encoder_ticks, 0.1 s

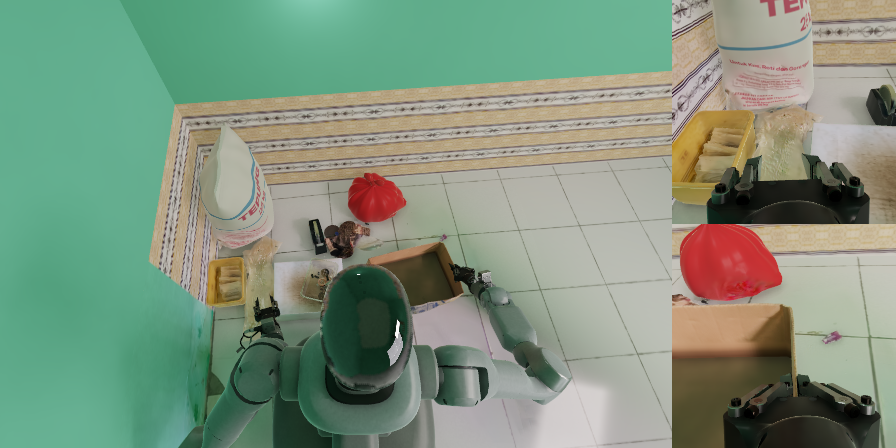R joints -53 34 -7 67 55 -3 -19, 511 -415 138, 71 31 -64, 32 -94 -11, 3. L joints 104 -60 -20 -115 -32 2 -41, 313 350 221, 78 33 -53, 34 -94 -9, 44. Camera -90 34 1624, 46 3 -89, 4 -100 -1
1447,2436,1966,2811,2677,2010,1828,3,3235,1367,1826,737,1681,2073,1579,44

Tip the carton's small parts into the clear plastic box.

1457,2455,1967,2777,2635,2023,1817,0,3235,1367,1826,737,1681,2073,1579,45
